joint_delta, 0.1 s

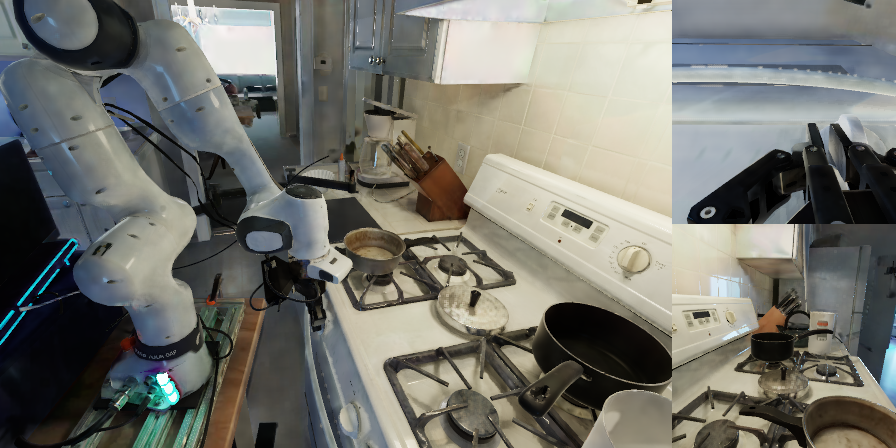R joints -3 -19 27 -175 25 162 -13, 293 79 -45, 6 1 -100, -27 96 0, 13. Camera 322 -502 532, 2 88 -47, 100 -2 1

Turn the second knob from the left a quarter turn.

R508497518502511496519501
